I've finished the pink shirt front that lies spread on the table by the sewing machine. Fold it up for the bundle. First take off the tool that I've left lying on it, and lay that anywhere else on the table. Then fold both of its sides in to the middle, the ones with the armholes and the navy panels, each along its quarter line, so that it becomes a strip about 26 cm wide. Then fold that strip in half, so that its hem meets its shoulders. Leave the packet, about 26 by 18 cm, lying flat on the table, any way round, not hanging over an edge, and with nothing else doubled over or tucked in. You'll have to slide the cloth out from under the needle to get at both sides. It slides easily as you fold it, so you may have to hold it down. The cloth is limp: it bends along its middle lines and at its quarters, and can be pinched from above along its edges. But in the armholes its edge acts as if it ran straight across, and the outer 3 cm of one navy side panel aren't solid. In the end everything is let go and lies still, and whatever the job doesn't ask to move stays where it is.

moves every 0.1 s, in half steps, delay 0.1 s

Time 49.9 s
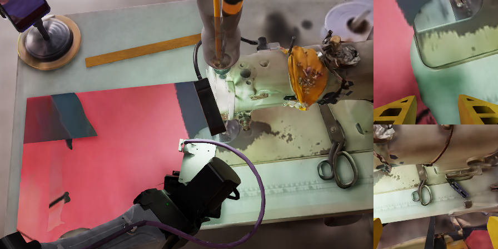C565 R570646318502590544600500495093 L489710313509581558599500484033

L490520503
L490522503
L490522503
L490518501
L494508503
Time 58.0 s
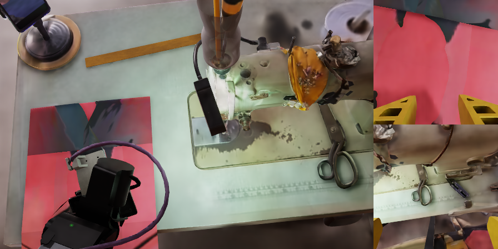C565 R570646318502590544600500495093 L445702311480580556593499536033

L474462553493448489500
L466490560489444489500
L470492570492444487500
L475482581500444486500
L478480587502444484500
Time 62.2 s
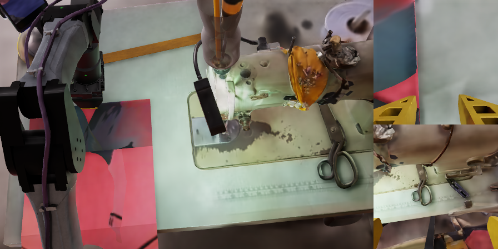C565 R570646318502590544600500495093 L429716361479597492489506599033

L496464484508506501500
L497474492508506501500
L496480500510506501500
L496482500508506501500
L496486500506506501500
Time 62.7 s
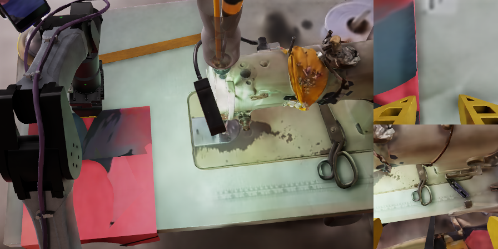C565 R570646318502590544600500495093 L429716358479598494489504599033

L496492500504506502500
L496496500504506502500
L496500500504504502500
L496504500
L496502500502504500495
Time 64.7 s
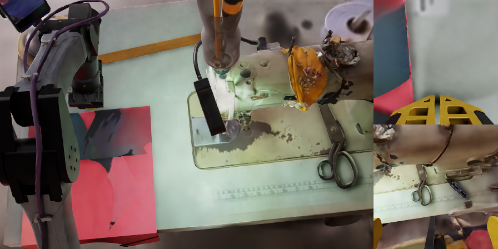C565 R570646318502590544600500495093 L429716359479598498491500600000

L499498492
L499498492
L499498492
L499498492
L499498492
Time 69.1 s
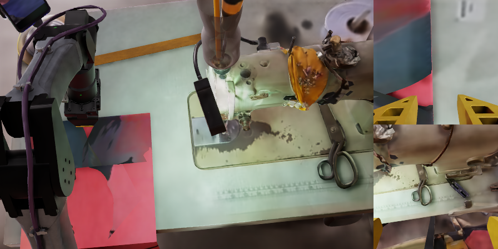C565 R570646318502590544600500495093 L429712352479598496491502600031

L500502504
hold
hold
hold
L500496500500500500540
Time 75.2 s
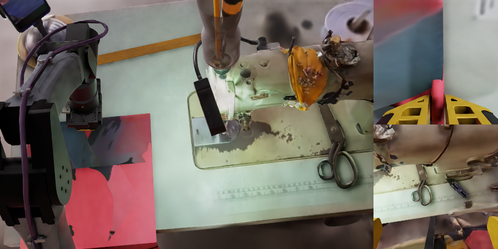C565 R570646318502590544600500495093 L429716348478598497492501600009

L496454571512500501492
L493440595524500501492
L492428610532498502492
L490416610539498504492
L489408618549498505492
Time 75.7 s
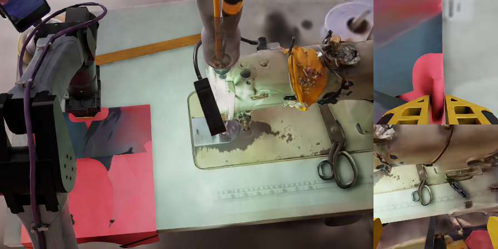C565 R570646318502590544600500495093 L429712354479597494492504600009

L489394632565498505492
L489402632567500505492
L488408630567500505492
L488408630565500505492
L488408630565500505492
L488408630565500505492
L488410630565500505492
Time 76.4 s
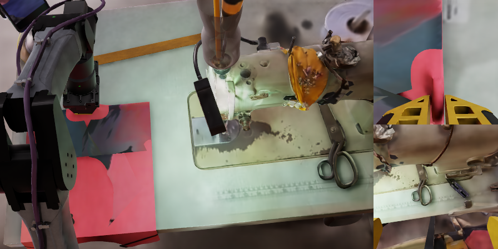C565 R570646318502590544600500495093 L429709354479597493491505600009

L488414628565500505492
L488416628565500505492
L488416628565500505492
L490420628565500505492
L490422628565500505492
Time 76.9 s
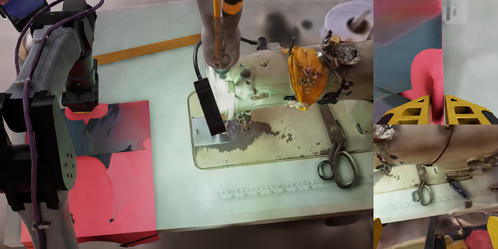C565 R570646318502590544600500495093 L428708354479597493491505599009

L490422628565500505492
L490424628565500505492
L500500500500500500492
hold
L500498504
L499498510
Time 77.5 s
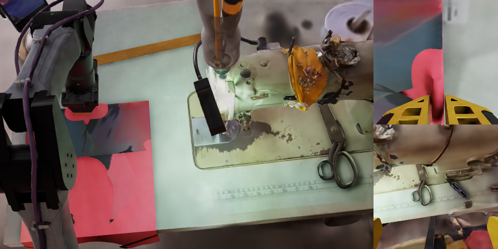C565 R570646318502590544600500495093 L428708354479597493491506599009

L499498510
L499498510
L499498510
L499498510
L500488502508500499492
L502478498512500499492
L504454485522500502492
L507426475530500501492
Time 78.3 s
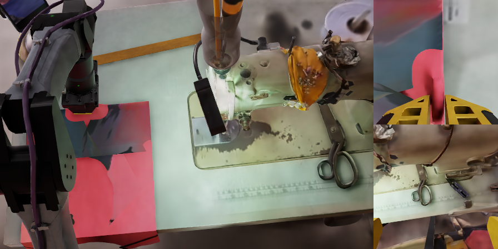C565 R570646318502590544600500495093 L428708353478598496491502600009

L508404465534500502492
L508400461534500502492
L507408455530500503492
L509418451527500503492
L510422449525500503492
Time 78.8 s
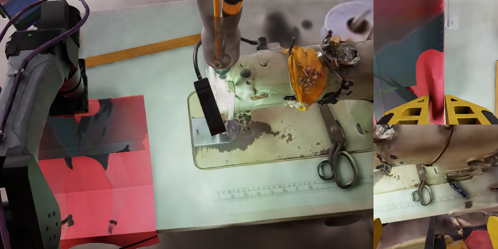C565 R570646318502590544600500495093 L429688345478596518492480598009

L512422446525500503492
L511426438525498503492
L509430435523498504492
L510436428522498502492
L510440424520498502492
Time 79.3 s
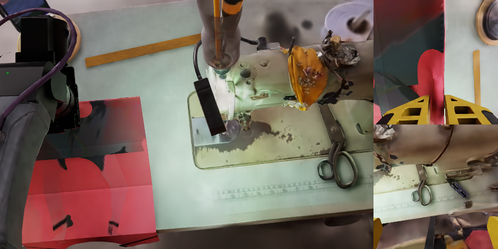C565 R570646318502590544600500495093 L431671334476590537493460592009

L511448416516498502492
L512452412514498502492
L512458410514496500492
L512460408512496501492
L509456415514496502492
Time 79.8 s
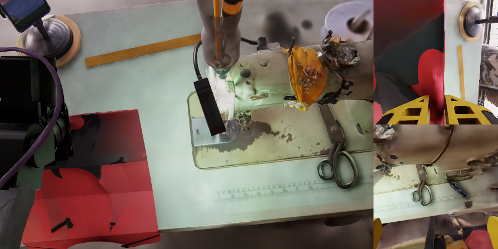C565 R570646318502590544600500495093 L433659321475582551494446584009

L506450425514496502492
L499444458514496502492
L495434489512494503492
L490446535510496501492
L489466566506498501492
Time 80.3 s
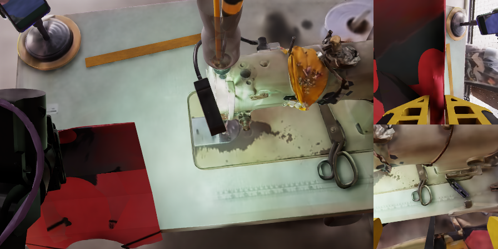C565 R570646318502590544600500495093 L434644312474574563493434575009

L493494561
L496508575498502500492
L499506585
L500494570506504497492
L501502578506506497492
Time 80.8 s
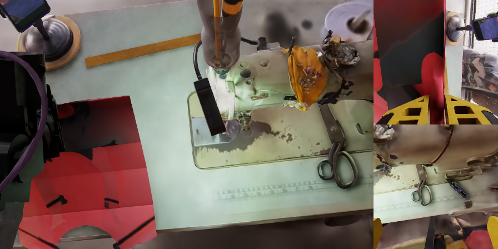C565 R570646318502590544600500495093 L432648323471577557492439579009

L501508584506508497492
L502506572506506497492
L503514578504506496492
L503518582504508496492
L502512572506506495492
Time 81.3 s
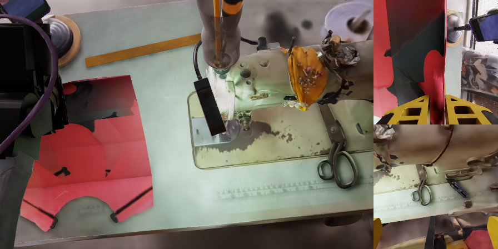C565 R570646318502590544600500495093 L430653335471578555492441580009

L502522576504508496492
L501524580504506496492
L502518570504506496492
L503524578502506496492
L503524582502508496492
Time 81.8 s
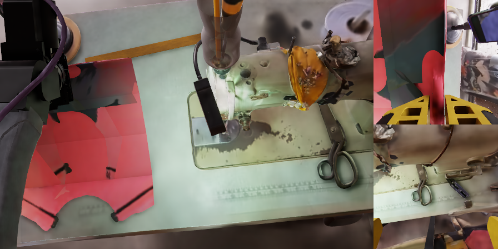C565 R570646318502590544600500495093 L429660346471580553492443582009

L502516572504506496492
L500518574504506496492
L500516570504506496492
L500512574504506498492
L502510558504506498492
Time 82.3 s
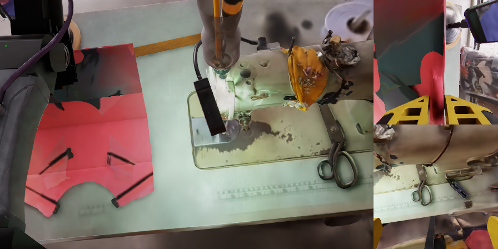C565 R570646318502590544600500495093 L428665358471580552492444582009

L504508550504506496492
L503504544504506496492
L501504546504506496492
L503508544502506496492
L504510538502506496492
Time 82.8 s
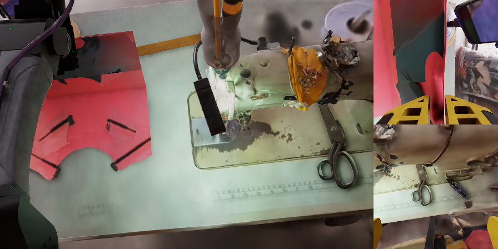C565 R570646318502590544600500495093 L427666364471580552492444582009

L504510534502506496492
L504508532502506496492
L502506536502506496492
L504506536502506496492
L505508528502506496492
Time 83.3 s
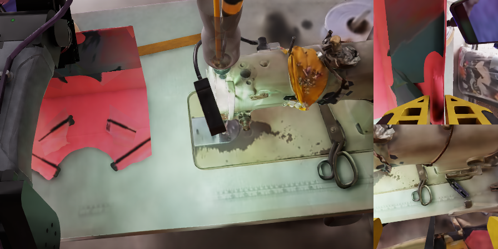C565 R570646318502590544600500495093 L427667368472580553492443582009

L504508522500506496492
L506506517500506496492
L506506517500506496492
L506508515500506496492
L506508515500506496492
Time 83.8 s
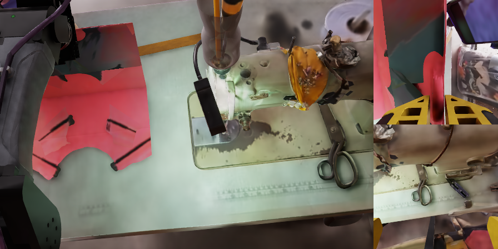C565 R570646318502590544600500495093 L427667369472580553492443582009

L503508512
L503504508
L503500506
L502496504
L500496504
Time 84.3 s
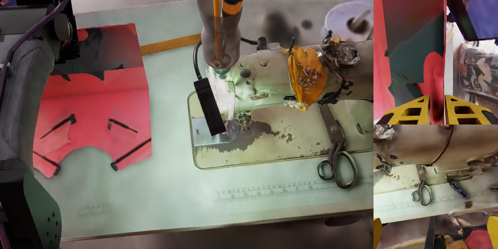C565 R570646318502590544600500495093 L428668370474581553493444583009

hold
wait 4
L499494490500496500492
L500488482
L503476455496496500492
L506466429494496501492
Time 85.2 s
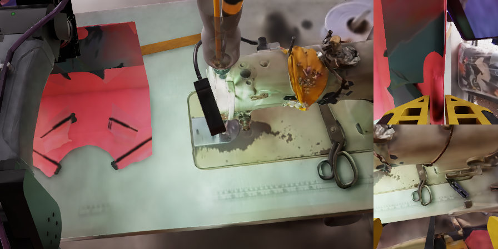C565 R570646318502590544600500495093 L428668371475581553493444582009

L509464400492496499492
L509462378490494499492
L510482370484494500492
L510504370478494498492
L512526370470496499492
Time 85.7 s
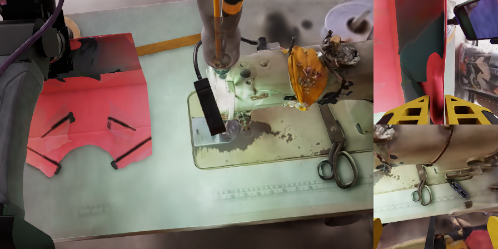C565 R570646318502590544600500495093 L428661356475582552493445583009

L512536370468496500492
L512540370468496500492
L510544370468494500492
L510550374468494500492
L509556378468496500492
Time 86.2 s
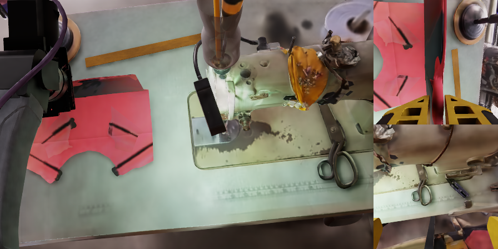C565 R570646318502590544600500495093 L430666340476588541492457590009

L509566382468496500492
L507568384468496500492
L508572390468496498492
L509574396470496497492
L509580400470496497492
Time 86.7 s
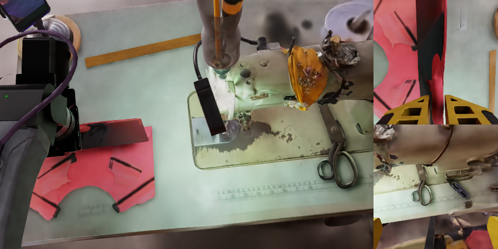C565 R570646318502590544600500495093 L431677325476593527492470595009

L510582406470496497492
L511584416472496497492
L510584426476496499492
L509588435476496499492
L507590441476496499492
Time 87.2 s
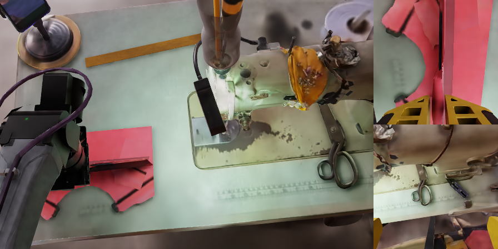C565 R570646318502590544600500495093 L432693313477597511491486599009

L508588449475496497492
L508602447472496497492
L508602447471496495492
L508602447469496495492
L509602441465498494526
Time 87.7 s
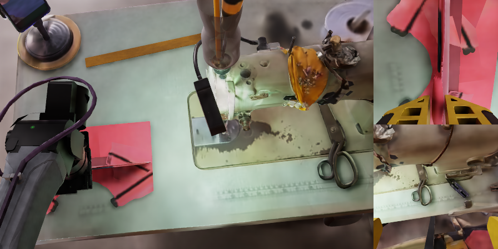C565 R570646318502590544600500495093 L432696313476596514491484598009

L511588440467498494526
L509540459481498496520
L507508469494498499500
L504508465490498499500
L504508459488496499500
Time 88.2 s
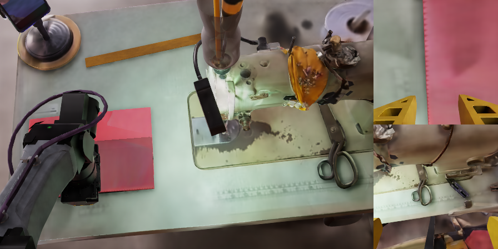C565 R570646318502590544600500495093 L433708310478598503491495599034

L502478462490496499500
L502446466490496499500
L501412474498498500507
L500392484506500499507
L502378480518500498519
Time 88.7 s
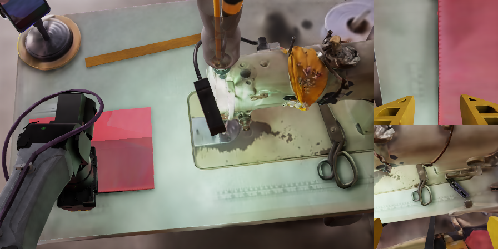C565 R570646318502590544600500495093 L433702308479598502490496599038

L501372472526500495515
L502368468530502495523
L503368472532502494516
L501396476518502496509
L500424478
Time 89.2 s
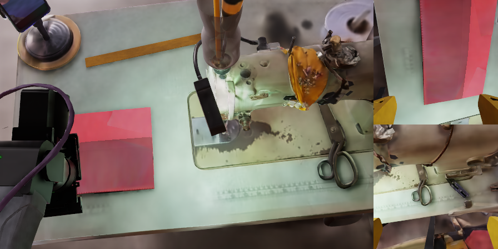C565 R570646318502590544600500495093 L434674306482594528489470595070

L500462482494502499500
L498482486492502501500
L499494490494502501500
L498494496
L498492500
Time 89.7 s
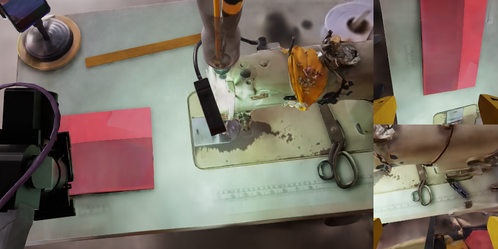C565 R570646318502590544600500495093 L434670303483595527489471595070

L498492500
L498492502
L498494502
hold
hold
